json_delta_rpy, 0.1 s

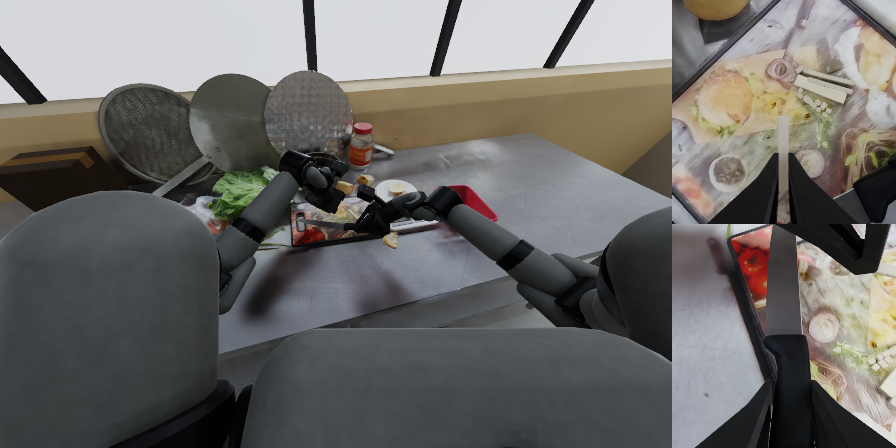R 507 -11 50, 11 74 -66, 98 -20 -6, 25. L 569 63 77, 45 -31 -84, -57 -82 -1, 6. Base. Camera 64 60 523, 69 0 -72, -1 -100 0

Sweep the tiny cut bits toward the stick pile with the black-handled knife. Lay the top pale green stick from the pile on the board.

{"right": {"position": {"x": 3.5, "y": 0.6, "z": 0.2}, "rotation": {"roll": 0.0, "pitch": -0.7, "yaw": 3.6}, "grip": 0.00}, "left": {"position": {"x": -0.3, "y": 2.6, "z": -2.9}, "rotation": {"roll": -0.1, "pitch": -0.2, "yaw": 0.2}, "grip": 0.05}}
